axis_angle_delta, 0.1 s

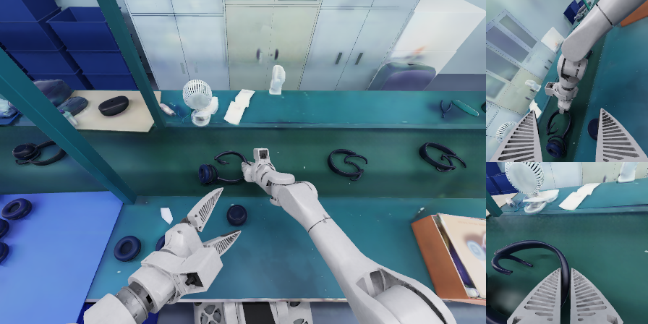R 565 -83 31, 75 13 -65, 1 -98 -18, 14. L 270 41 270, 62 -64 -46, -71 -21 -67, 110. Base. Camera 80 44 744, 57 -13 -81, -22 -98 0

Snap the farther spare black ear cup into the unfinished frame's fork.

right position: 0.3 -0.1 0.2; rotation: -0.66 -0.73 0.19 0.6; gripper: 0.0
left position: 0.3 0.4 0.5; rotation: 0.80 -0.59 -0.13 2.4; gripper: 11.2
base: 0.0 0.0 0.0
